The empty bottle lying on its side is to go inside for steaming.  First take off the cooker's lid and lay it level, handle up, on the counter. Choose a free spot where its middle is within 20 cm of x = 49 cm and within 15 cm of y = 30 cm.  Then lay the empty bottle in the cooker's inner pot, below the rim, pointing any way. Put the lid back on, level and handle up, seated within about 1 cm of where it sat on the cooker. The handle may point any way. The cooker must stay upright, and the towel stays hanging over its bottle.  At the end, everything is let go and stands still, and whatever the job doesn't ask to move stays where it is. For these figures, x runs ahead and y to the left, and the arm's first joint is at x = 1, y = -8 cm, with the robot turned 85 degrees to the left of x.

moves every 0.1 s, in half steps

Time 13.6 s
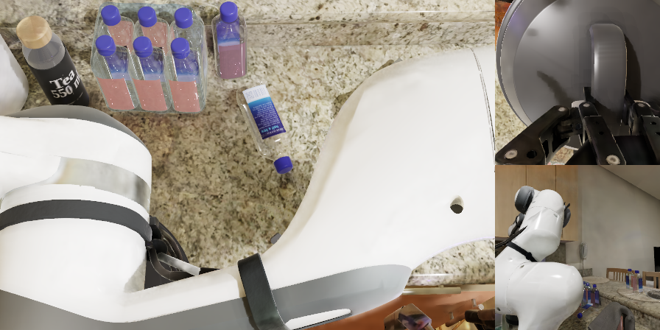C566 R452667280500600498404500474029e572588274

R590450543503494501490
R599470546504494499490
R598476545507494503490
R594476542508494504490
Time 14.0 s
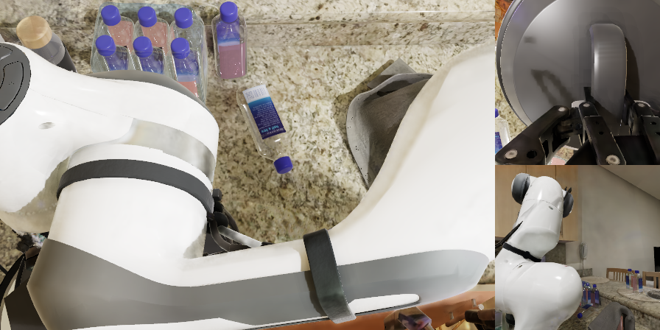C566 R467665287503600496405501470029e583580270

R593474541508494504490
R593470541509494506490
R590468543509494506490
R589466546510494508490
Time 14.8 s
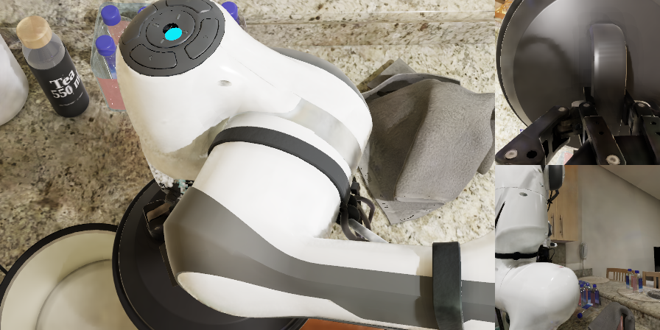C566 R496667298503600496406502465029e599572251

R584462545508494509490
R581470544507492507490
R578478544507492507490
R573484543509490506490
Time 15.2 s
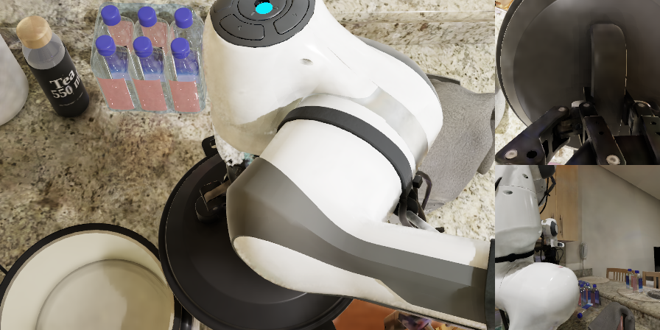C566 R510669304503600496407501462029e605571242

R551508533507492507490
R531530525507494507490
R514544517507496507490
R499556513507498507490
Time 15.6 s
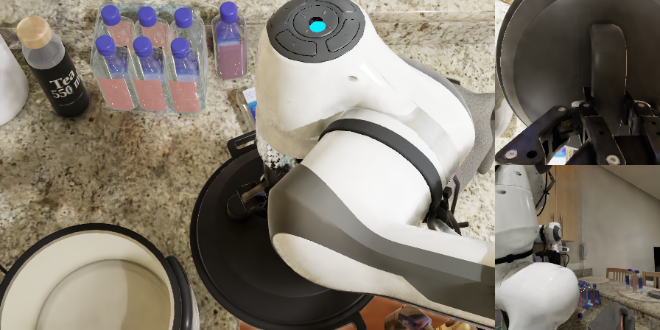C566 R518678307503600497408501461029e606571240

R488560511506498505490
R480562509505496507490
R472566509503496505490
R469568511505496504490
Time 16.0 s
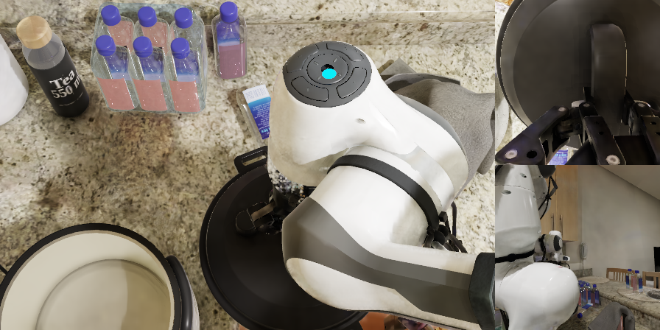C566 R520689306502600497408500461029e605571243

R470570516505498504490
R468572517507498503490
R468570517507500503490
R465562516507500503490
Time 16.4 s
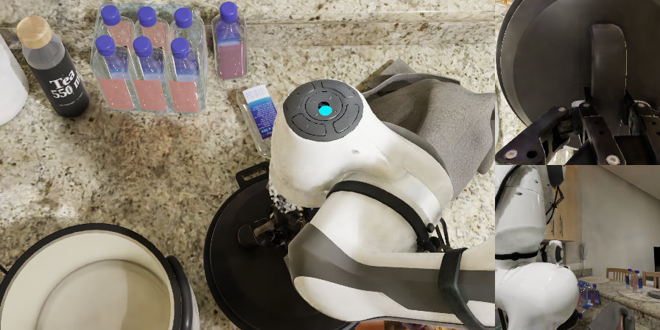C566 R521704306501600497408500460029e601571251

R464546515
R462534516505500504490
R462524516505500504490
R464516518507500503490
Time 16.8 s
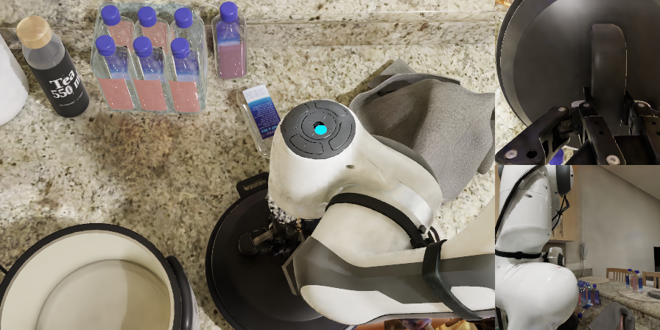C566 R521714306501600497408500460029e597573261

R464510518507500503490
R465506516507500503490
R465502516507500503490
R465500519507500503490
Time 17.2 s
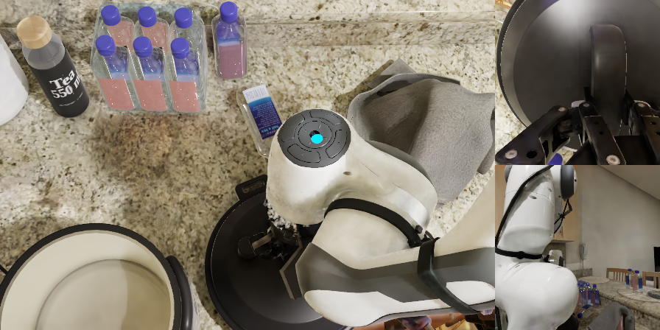C566 R520718306501600497408500460029e596574264

R466502518507500503490
R468506517505500504490
R470506516
R470506513
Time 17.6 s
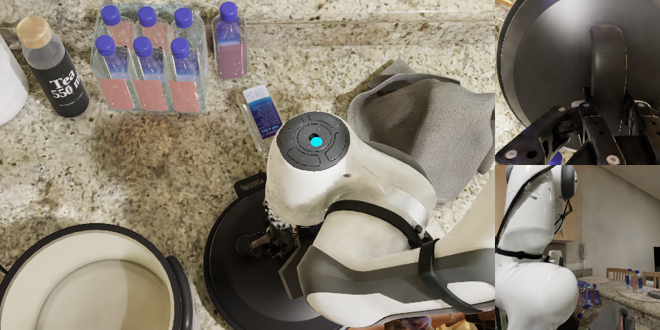C566 R520718307501600498408500460029e596574265

R470506513
R472506512
R472506512
R472506512
R472506509
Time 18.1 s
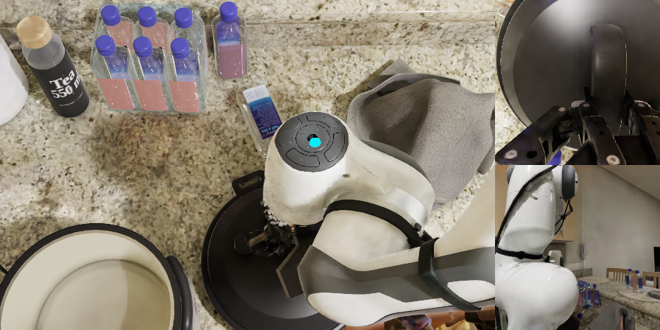C566 R518718308500600500408500460029e596575266

R478504503
R484504498
R500500500
R500500500
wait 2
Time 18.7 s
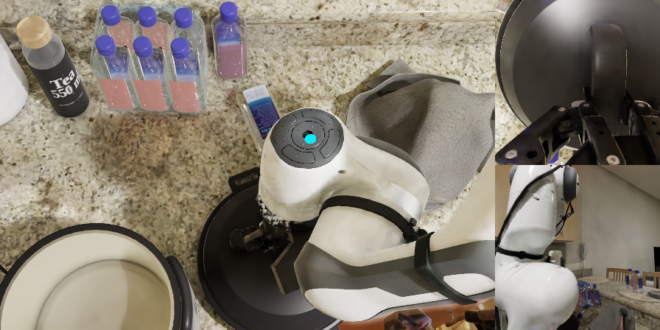C566 R517718309500600500408500461029e595575267

R500500500500500500515
R500500500500500500515
R500500500500500500515
R502500499500500500508
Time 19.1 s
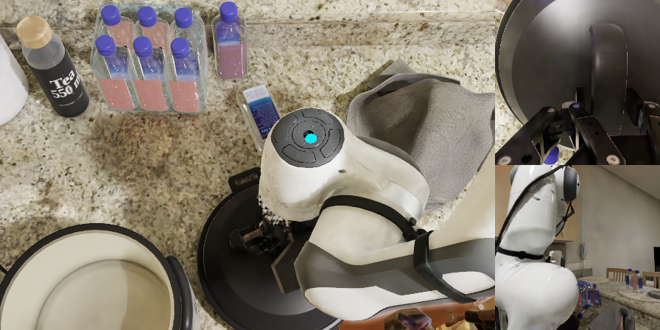C566 R517719309499600500408499461044e595575268

hold
R500494500
R500494500
R502494499
R502496499
R503496498
R503496498
R503460498502500499519
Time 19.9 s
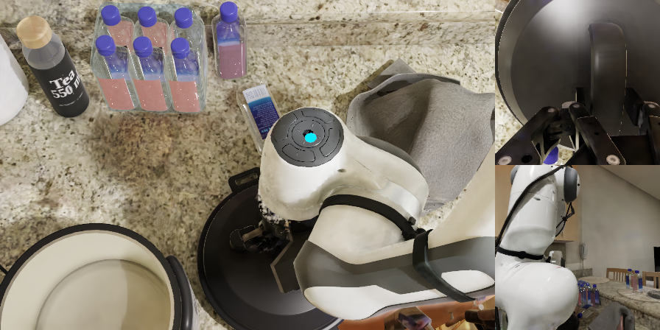C566 R517718309499600500408499461046e595575267

R503424498502500499519
R503398522501500497540
R504384545501500497532
R504414570499502498523
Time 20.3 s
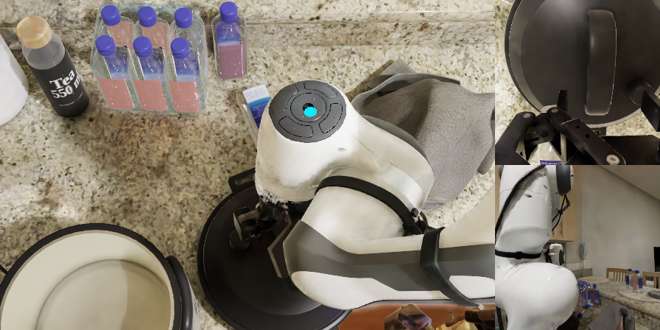C566 R516708312499600501408499461075e598573260

R504450584496502498513
R502484588493502497500
R500506592491502497500
R494516598491502497500
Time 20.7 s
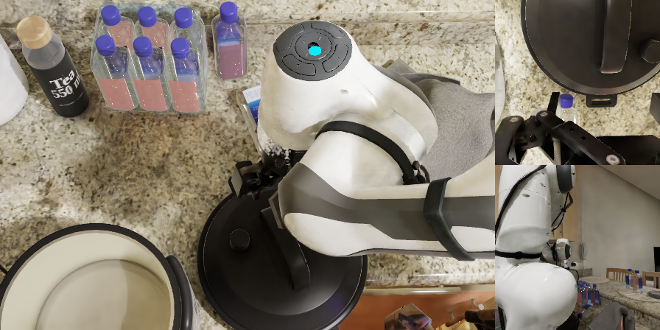C566 R516700325499600504407500463088e599573261

R490520599491502497500
R488524600492500498500
R488528600493500497500
R488530600493500497500
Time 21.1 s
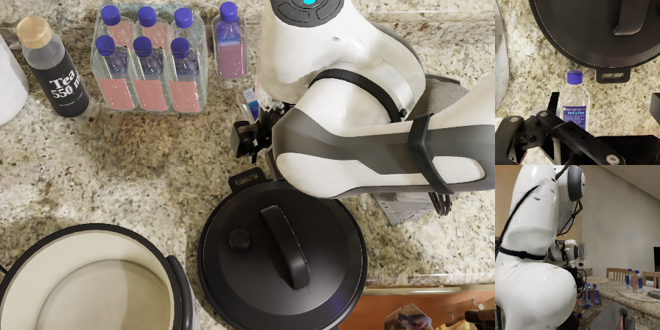C566 R515701339498600503406499465088e597576272

R489538597492500496500
R488544596492502496500
R489548590492502496500
R491544569492500496500
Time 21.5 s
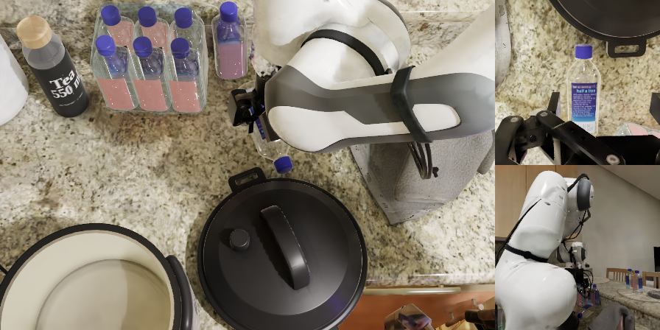C566 R514704355498600502406499467088e595582284

R491544557493500497500
R493542546495498496500
R494538541495498496500
R496536534495498496500
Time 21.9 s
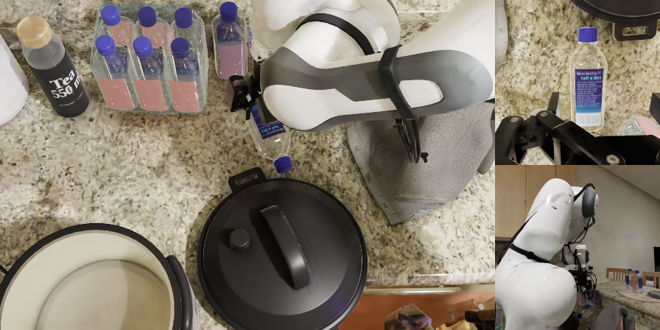C566 R513708361498600502405498468088e594585290

R497534528495498496500
R499530523495498493500
R499528520495498493500
R499528520495498493500
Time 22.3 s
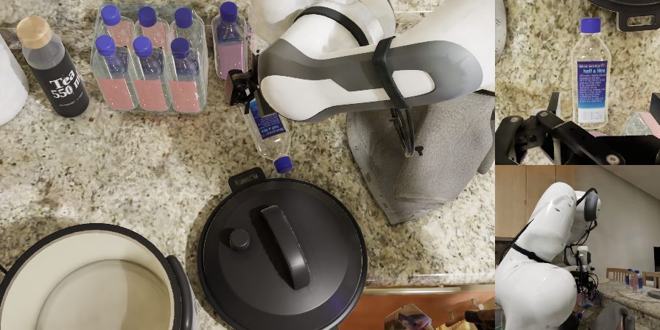C566 R513710365498600501405498468088e593588294

R499528520497498495500
R500528517497498495500
R501526512497498495500
R500522507497498495500
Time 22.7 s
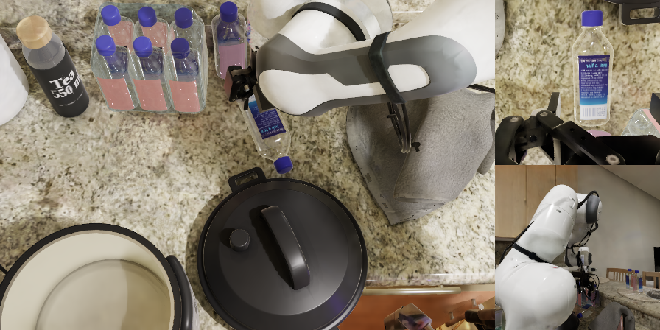C566 R512712367498600501405498469088e592590295

R502520503497496495500
R501518502497496495500
R503518501497496495500
R503518501497498495500
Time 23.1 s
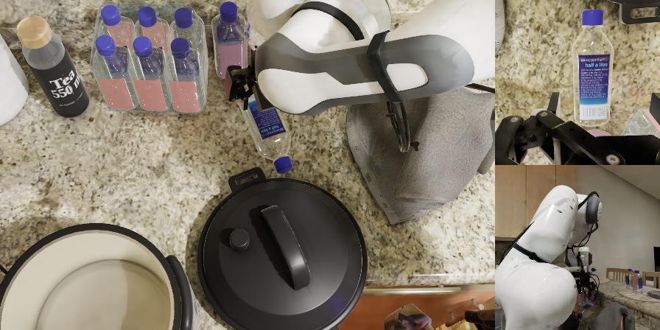C566 R512712368498600501405498468088e592590296

R503516501497498495500
R501512502
R500506500
hold
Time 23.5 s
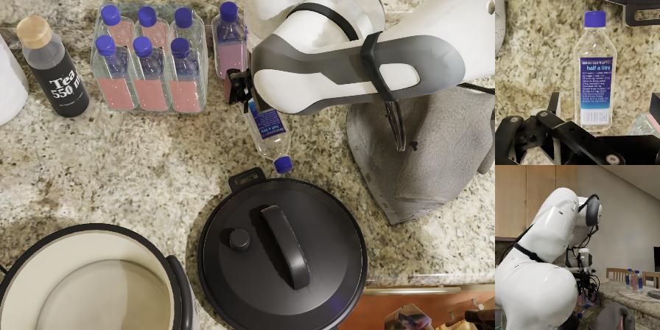C566 R513714368500600499405500468088e591592297

hold
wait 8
R501528502
R502558506502498499500
R501582509
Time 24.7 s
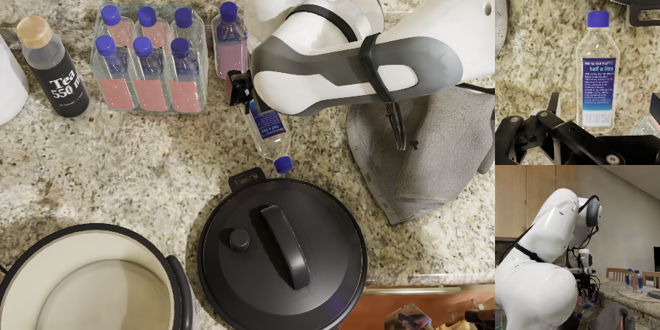C566 R513715368501600499406501467088e591592297

R496604508
R490614510
R487614509502502506500
R485602510502504506500
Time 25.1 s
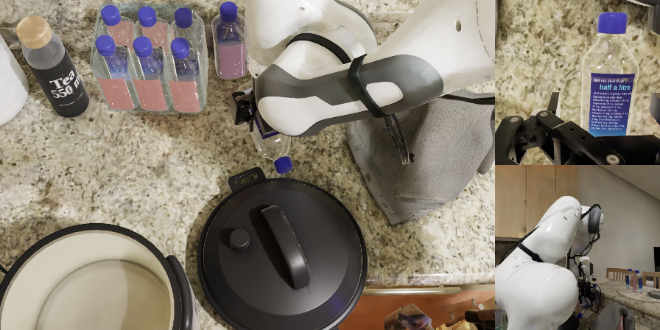C566 R515729368503600498407502464088e588598302

R483586511503504505500
R482556512503504505500
R480532514503506505500
R480516514503506505500
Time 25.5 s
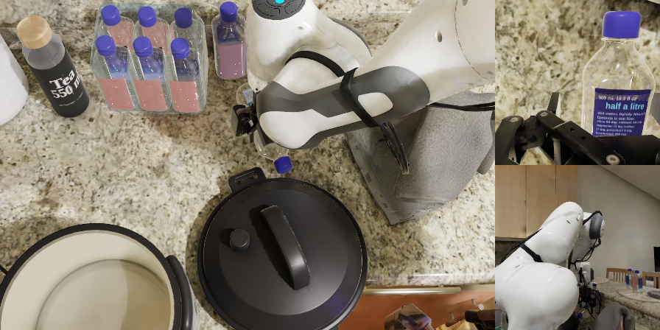C566 R515739367502600498407501464088e586603306

R482508512506506505500
R485508510505506504500
R487510509503506505500
R489510505502504503460
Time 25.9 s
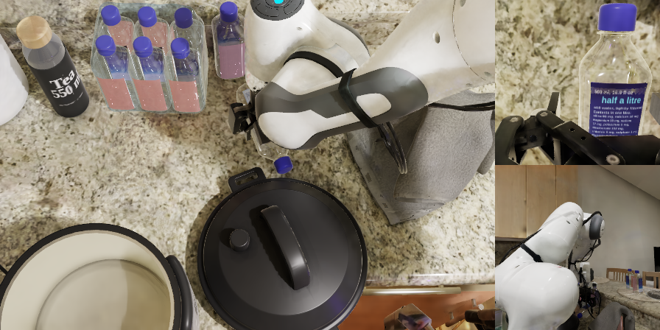C566 R513739368501600499406501465087e585604306

R492510506502504503460
R495506503501502502460
R497504502500500500460
R498500501500500500460
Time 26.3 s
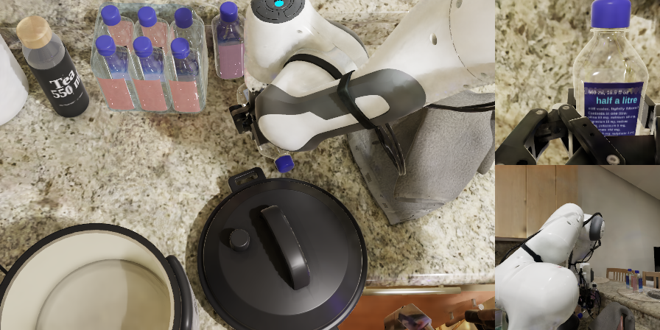C566 R513740369500600500406500466059e585604307

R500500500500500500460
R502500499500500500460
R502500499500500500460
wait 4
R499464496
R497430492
